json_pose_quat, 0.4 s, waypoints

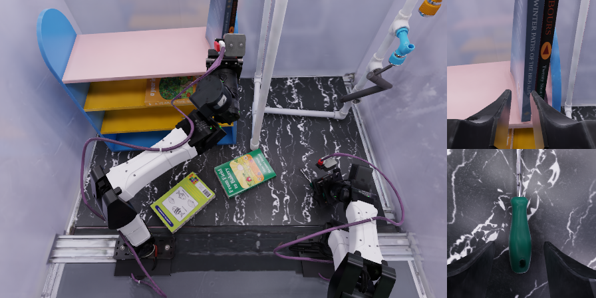R 180 -310 33, 57 28 -77, 44 -90 1, 56. L 372 36 497, 97 5 23, 8 -99 -11, 24. Camera -181 18 963, 51 2 -86, 0 -100 -3
{"right": {"position": [0.180, -0.310, 0.033], "rotation": [0.074, -0.916, -0.215, -0.331], "gripper": 0.056}, "left": {"position": [0.372, 0.036, 0.497], "rotation": [0.066, -0.621, 0.020, -0.781], "gripper": 0.024}}

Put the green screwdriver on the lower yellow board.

{"right": {"position": [0.179, -0.310, 0.023], "rotation": [0.076, -0.915, -0.218, -0.330], "gripper": 0.053}}
